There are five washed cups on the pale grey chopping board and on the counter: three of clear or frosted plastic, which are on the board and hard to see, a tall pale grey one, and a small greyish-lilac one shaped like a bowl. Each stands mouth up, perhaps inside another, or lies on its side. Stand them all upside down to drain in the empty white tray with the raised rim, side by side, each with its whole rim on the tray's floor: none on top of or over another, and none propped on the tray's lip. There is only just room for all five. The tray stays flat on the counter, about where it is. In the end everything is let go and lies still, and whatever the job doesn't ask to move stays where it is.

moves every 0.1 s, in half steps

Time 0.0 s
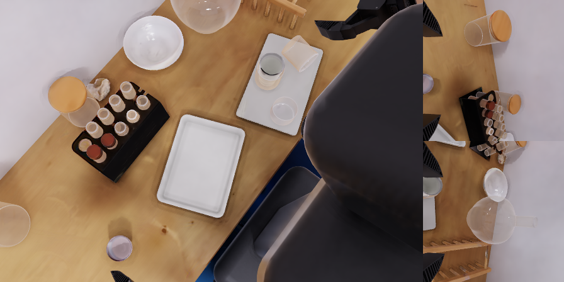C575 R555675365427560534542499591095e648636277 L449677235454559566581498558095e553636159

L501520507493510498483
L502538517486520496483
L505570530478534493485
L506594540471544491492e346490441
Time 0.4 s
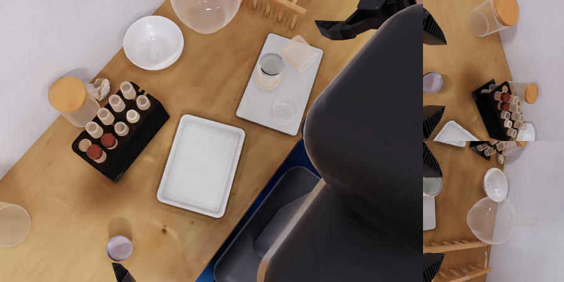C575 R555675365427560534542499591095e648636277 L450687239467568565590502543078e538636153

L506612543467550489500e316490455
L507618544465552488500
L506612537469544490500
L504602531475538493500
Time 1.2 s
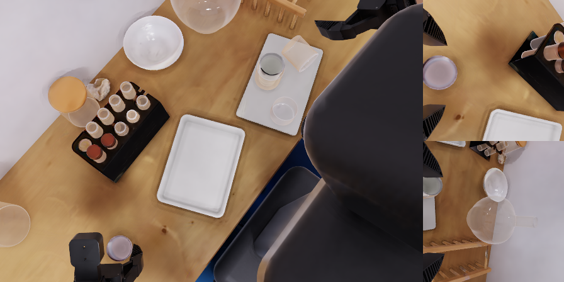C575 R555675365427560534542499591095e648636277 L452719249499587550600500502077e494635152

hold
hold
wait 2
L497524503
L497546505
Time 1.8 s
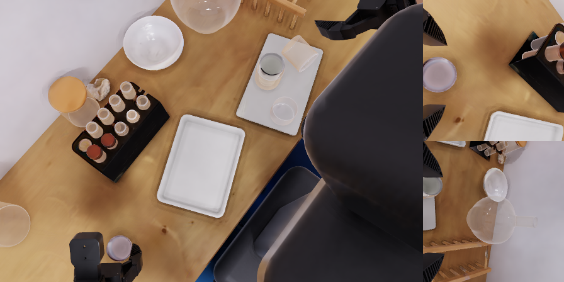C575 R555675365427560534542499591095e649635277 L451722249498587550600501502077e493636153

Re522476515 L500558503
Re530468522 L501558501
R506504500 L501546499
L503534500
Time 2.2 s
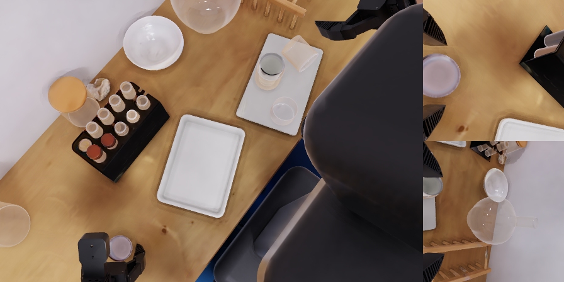C575 R555675365427560534541498591095e651632279 L451732249499587549600500502077e493640156

Re520476517 L500516503501500499464
Re522474518 L501506501501500499464
L500500500500500500470
L501500501500500500486
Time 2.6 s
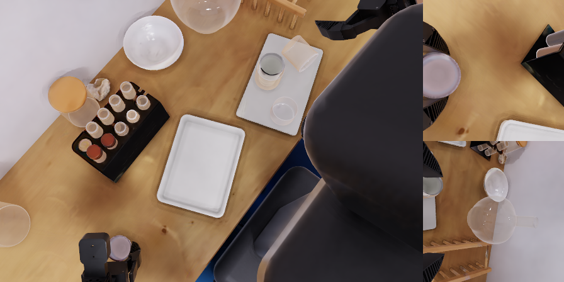C575 R555675365427560534542498591095e653630280 L451733249499587550600500502054e493640156

L501500501500500500489
L501500501500500500489
L500500500500500500489
R491498490498494504484 L501474501
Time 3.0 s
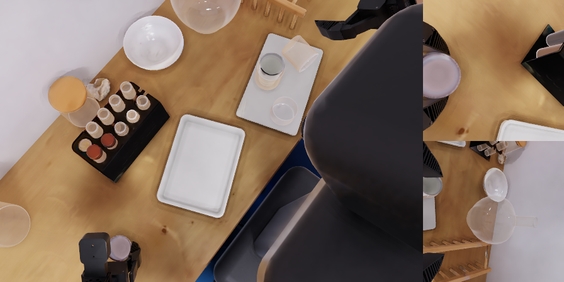C575 R554675365427559534541499591094e654629281 L451732249499587550600500502054e493640156

R483498481498488507484 L503450503501500499490
R472498466496480514486e523466523 L520420522511494479490
R463498455495474518493e525464531 L537408539519488461490
R460502442492466521500 L542410554525482453490
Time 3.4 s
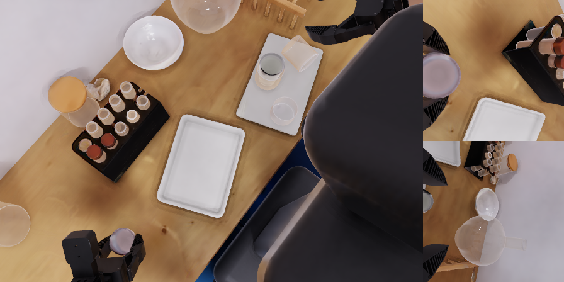C575 R549673359418552523529503596079e657625284 L456720253510583555599484505054e494639155

R451498436491462524500 L545420557527480449490
R450498437493462525500 L545428559527482449490
R447494437493462525500 L543434561527482449490
R447496437491462526500e491534556 L545440559529480448490
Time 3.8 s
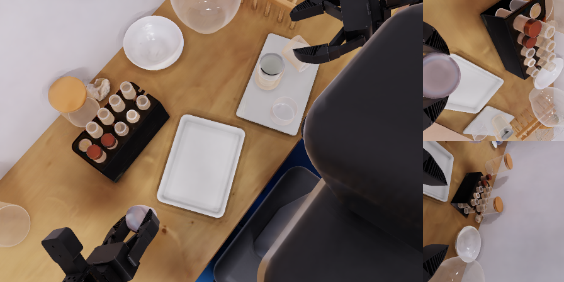C575 R537672344407535492496512599078e656629293 L469703267532559574581442511054e500649161

R446494439493460528500 L545442559527480446490
R447494437491460526500 L545444557527480446490
R446492439493462525500 L543446558527480449490
R446492439494462527500 L545448557527480446490
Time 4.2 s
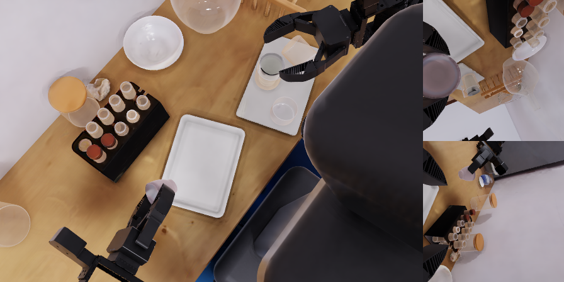C575 R527670331408516464466513593078e651639305 L480692279538529588551414506054e511659172

R446492439493462528500 L548448557527482446490
R446494439491460526500 L546450555527482446490
R446492439491460526500 L546448555526480445490e566518541
R448490442493464525500 L546448555526480445490e566506529
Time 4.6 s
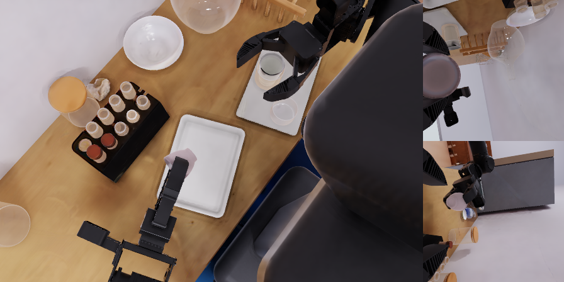C575 R516668318421497439439508579078e638651315 L489681291531497595515401492054e525666183

R452490446494468524500 L551458551525482443490
R459492456496472520500 L548462545523486450490
R465496464496476517500 L540466539521486457490e559492515
R475496474496484511500 L528476529514490471490e532488491
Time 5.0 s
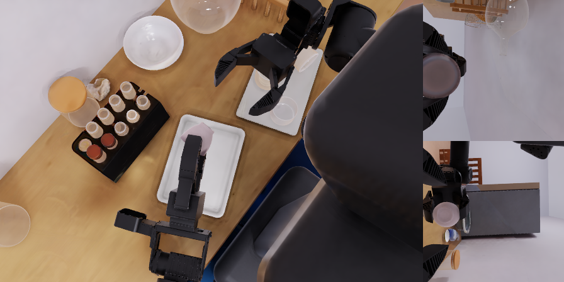C575 R509667310435485425424502566078e625660318 L497672300516474595485404476054e537665189

R480498480497490508500 L529488520508496479490
R491498490498494504500 L512494508504498489490
R496500496 L504498502e502496493
Le496498490
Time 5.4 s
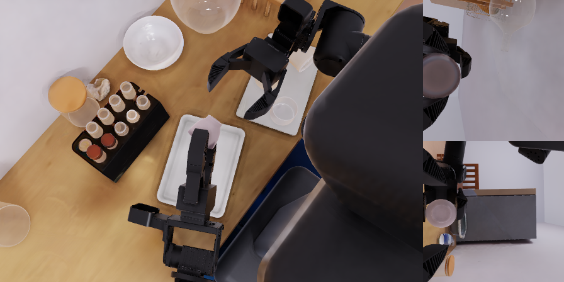C575 R507667308438483423422500563078e621662319 L500671301513470595479406473054e540665188

hold
hold
hold
R490506482501500501500
R481514463503500503500
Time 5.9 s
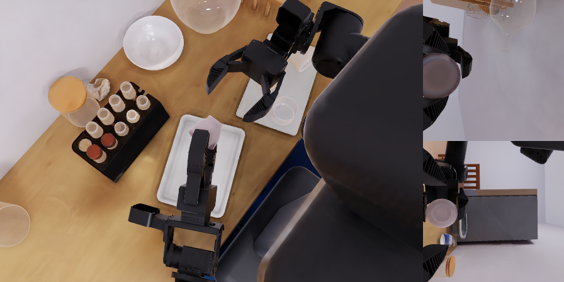C575 R506668306438483423422499563078e620663318 L500671301513470595479406474054e539664187

R471516456 Le478496472
R469516458 Le471494464
R473512470 L506502500
R481508479
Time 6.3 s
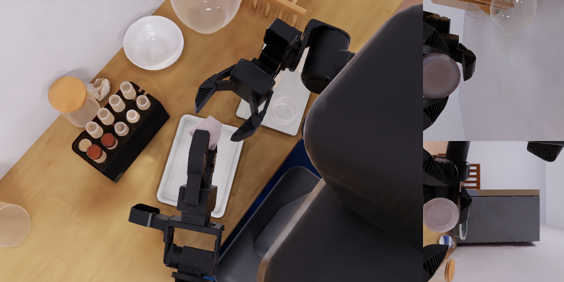C575 R501671299439483423422499562078e616665314 L500671301513471595478406474054e537664184

R491504490501500501460 Le477494475
R496500496501500501460 Le476494473
R497498500500500500467
R499498499500500500485
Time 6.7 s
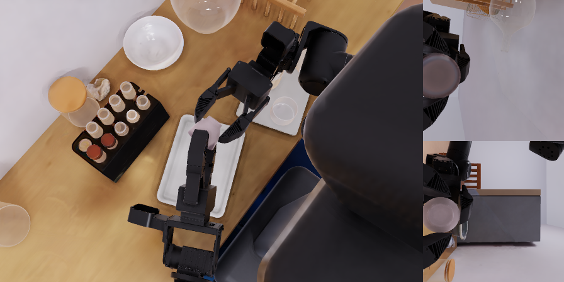C575 R500671298439483423422498563050e615666314 L500671301513471595479406474054e534663181

R500500497500500500489
R500498497499500501489
R500498497500500500489
R500500497 L500500500500500500525
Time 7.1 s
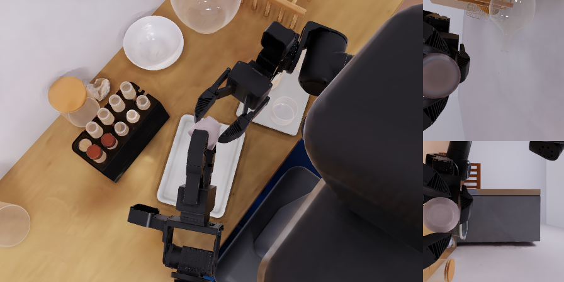C575 R500671298438483423422498563050e615666314 L500671301513470595478406473055e534663181

R501500499 L501500501500500500525
L500502500500500500521
L499502499500498500510
hold
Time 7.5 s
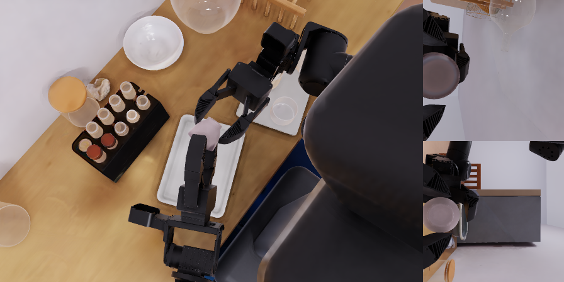C575 R500671297439483423422498562050e616665314 L500671301513470595478406473078e534663181

hold
hold
hold
R513492518 L490508480
R525486534 L480516459
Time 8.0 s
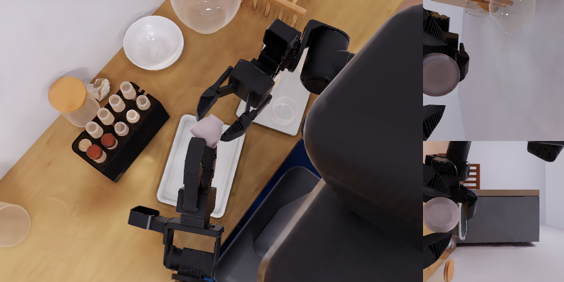C575 R502670300439483423422498562050e617665315 L499671299512469594478406472078e533662179

R522512540518502487490 L464526433500498518500e457478445
R515540535534502472490 L454524418504496534500e451472436
R497558518545500466490 L451514421506492549500
R482570500546500465490 L455506431508490557500
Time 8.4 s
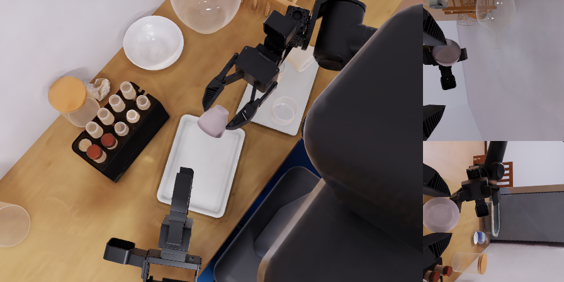C575 R503680305437515423423499563050e622660324 L490675284517469594506405468078e526658169

R472574487546498465490 L457500436509490559516
R468576483545498463490 L458498438509490559516
R466574480546498465490 L460498442509490559513
R465576475546498465490 L461498444508490560507
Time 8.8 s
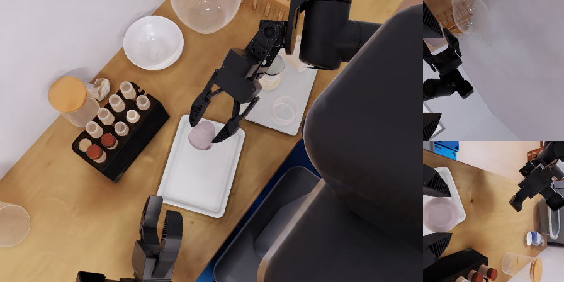C575 R497698303448556436423500563050e614660332 L482674272523471593547420463093e525654165

R465580475545498466490 L459498445508490560500
R462582472543498467490 L459498445509490559500
R467580475536498471490 L458500446509490559500
R474578477528496475490 L459500448509488559500
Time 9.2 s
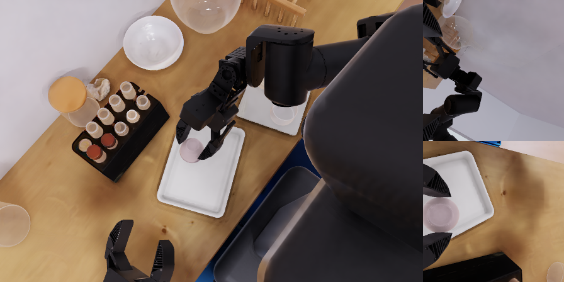C575 R491715299463582456423500563050e596663335 L475673261529476592578451462094e525654164

R486564491519498483490 L458496449511488557500
R492546494510498491490 L458496449511488557500
R499526501 L459498456510490550500
R499510501 L465498464507492542500
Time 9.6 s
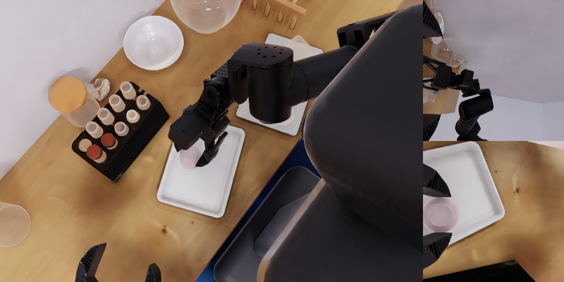C575 R490723298469587461422501562050e589664334 L468673251532481593593487465094e524656167

L475498474505492530500
L480500480503494521500e481494490
L489500491501498510500e482492486
L497502497
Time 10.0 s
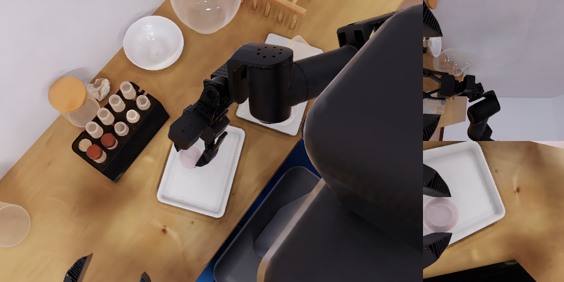C575 R490723298469587461422501562050e589664334 L465672248531483593595500468094e521657167

hold
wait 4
R502514496
R502530490
R505540490
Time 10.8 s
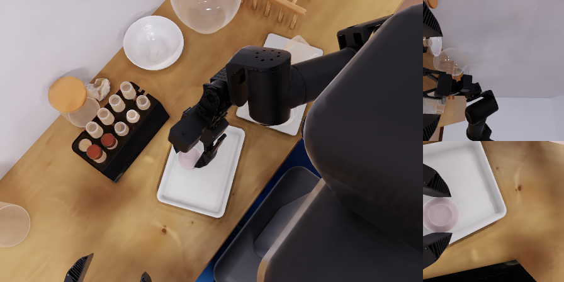C575 R489726298469587462422499562050e589665333 L465672248532483593595499468094e521657167

R506540495
R504530499
R503522500
R501512499499502501517
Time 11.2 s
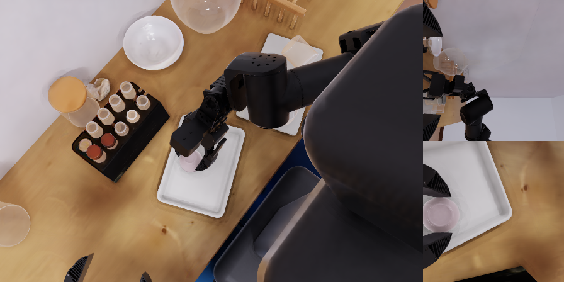C575 R489732297469587461422499562050e590665331 L465672248532483593595499468094e521657167

R503506500499502501517
R504502499500500500514
R501500501500500500506
hold
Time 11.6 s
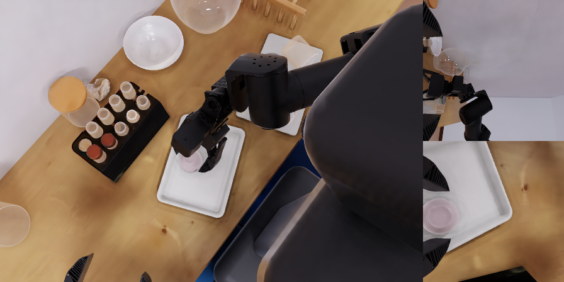C575 R489732297468587461422499563065e590665331 L465672248532483593595499468094e521657167

hold
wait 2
R501476499
R501450499
R527428516498510504500
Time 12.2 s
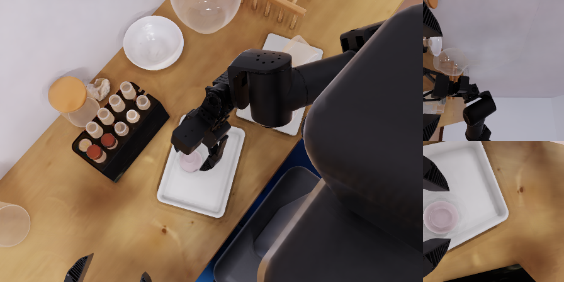C575 R491726298467586461423500564065e594665332 L465672248532483593595499468094e521657167

R556418533497520508500
R593438548494532511500
R610454555491540514500
R630474559489544512519
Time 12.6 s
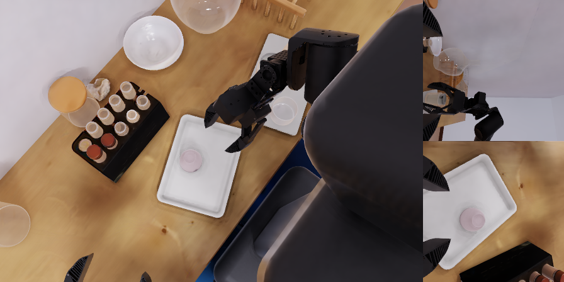C575 R509714308451581467440497580067e619658328 L465672248532483593595499468094e521657167

R629476564491544514519
R633486566491544511515
R632492570491544511506
R618506561491540508500
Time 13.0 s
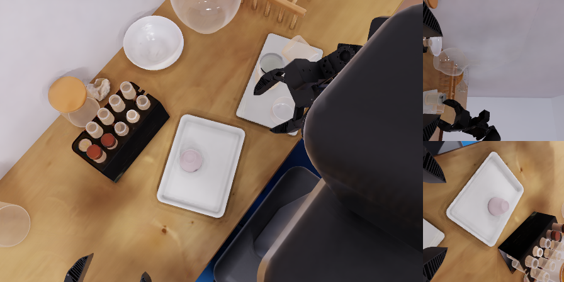C575 R532710320434572478467498594084e649641309 L465672248532483593595499468094e521657167

R609520556496536504500
R572530535497522503500
R543538518497512500500
R516524509
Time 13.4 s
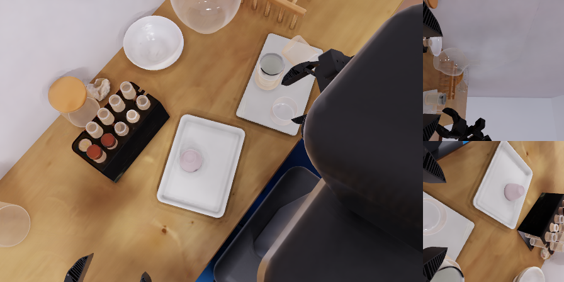C575 R544715326430570486480499598084e655633299 L465672248532483593595499468094e521657167

R507510502
hold
hold
R500526503
R501552504499500499500
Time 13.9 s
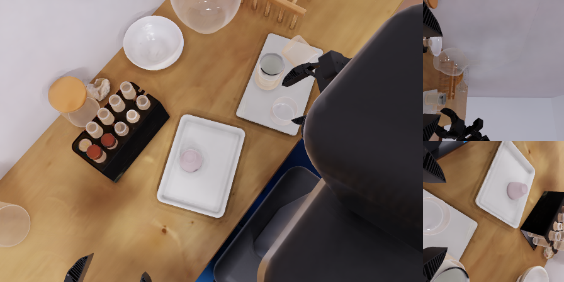C575 R545718327430570486481500598084e654634299 L465672248532483593595499468094e521656167

R503566503
R501564501 Le488488484
R500552500 Le486486481
R500538500 L503504500
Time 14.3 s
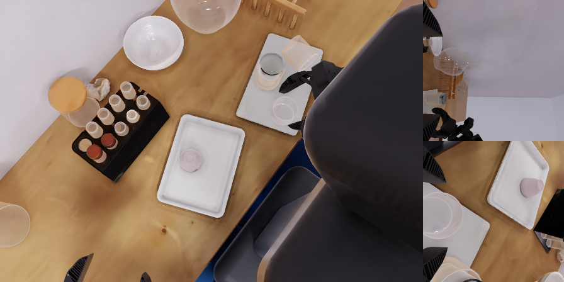C575 R545729327431571486481500598084e651639300 L465673248532483593595499468094e520655165

R500518500500500500464 L500500500
R500506500501500499464
R500502500501500499470
R499500499500500500487
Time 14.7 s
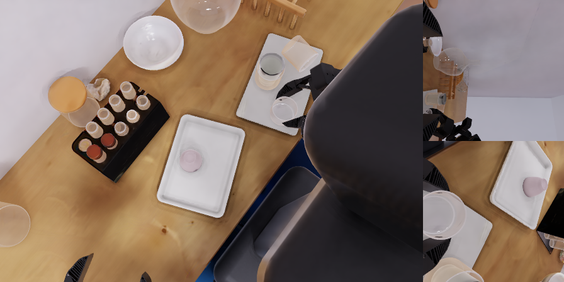C575 R545731327431571486481500598061e651640301 L465672248532483593595499468094e520655165

R500502500500500500488
R500502500500500500488
R499500499
R499478499497500500490 L505500506500500500489
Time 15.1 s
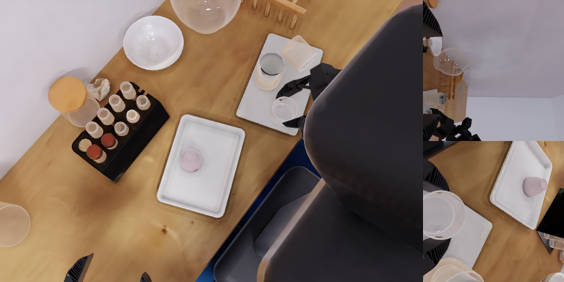C575 R545730327431571486481500598061e651640300 L465672248531483593595499468094e520655165

R499454499 L511498512500500500489
R481424490479504503490 L520496522501500501491
R464408478460508503490 L524494530501500501495e506494492
R450408477450510504490 L530492537e509492492
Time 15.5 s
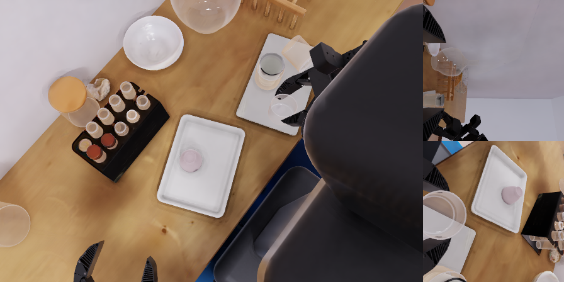C575 R541716323430566474485522596061e651639300 L468672253531483594595500469083e521655164

R445418477444510507490 L536492540
R442430479444510507490 L542492548
R442436479444512507490 L545490554
R443438478444512507490 L546488555
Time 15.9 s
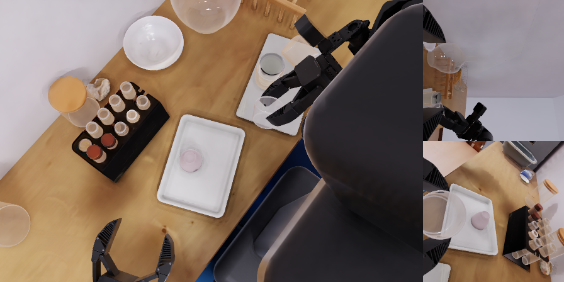C575 R530702316425548455491560579061e642650300 L476670263531483594595500468083e525655165

R445444477443512505490 L546488555
R446448478443512505490 L546488555
R445448480443512505490 L546488555
R445450480442512506490 L545486554
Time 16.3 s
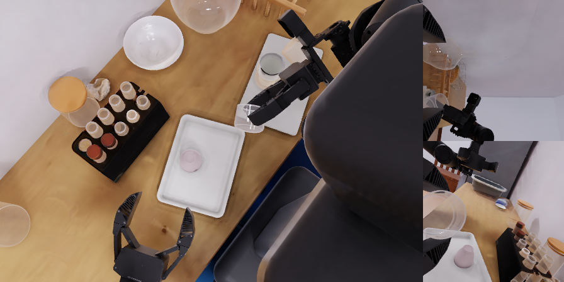C575 R519691310420524445493588548061e627660297 L485669274531483594595500468083e529656167

R445450480442512506490e426538480 L544486552
R446452478442512504490e424532471 L540488548
R450456480440512502490 L537490545
R449452478440512505490 L532490539
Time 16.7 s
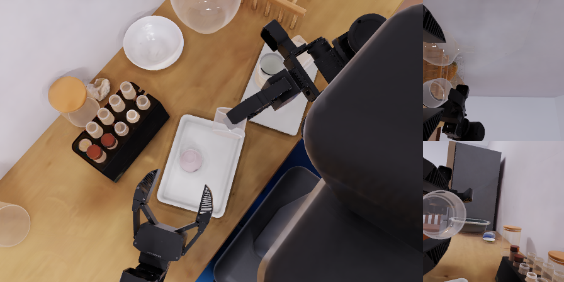C575 R508680304415497447492599507061e613667291 L492667283531483593595500468083e532657169

R450456480442512504490 L526488536e492502499
R457468479449510503490e510496496 L521490530e486500496
R466476477456508502490e515494492 L521494524
R479484479467504499490 L516494518
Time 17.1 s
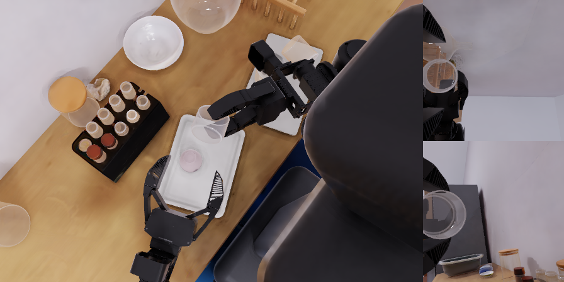C575 R499672301412479458489596474061e613666289 L497666288531483593595500468083e531657169

R485488484476502500490 L510494515
R492494494489502499490e511498506 L505496509
Re513498512 L501496504e489500496
L499496501e489498494
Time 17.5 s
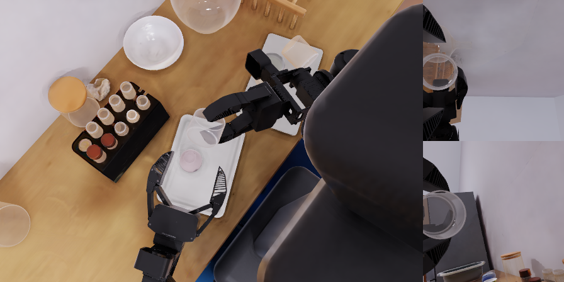C575 R498671300411476460490594467061e614666289 L497666290531483593595500468083e531657170

hold
hold
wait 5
L504508523
L507516544500502497500
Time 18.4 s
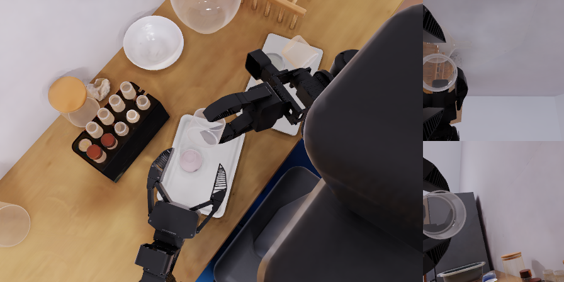C575 R498671299411476460489594467061e615666289 L498666292532483593595500468083e530658171

Re522496528 L511520554
Re530494537 L514520555
R500502494 L513516542e479514519
L510514529e474508507
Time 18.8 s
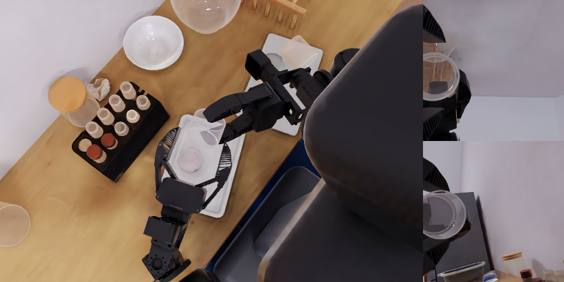C575 R498671299411476460489594467061e618665293 L500669302532482593595499468083e528662177

Re518496527 L506510513500500500464
Re521494530 L504504504500500500464
L500502500499500501468
L500502500499500501483
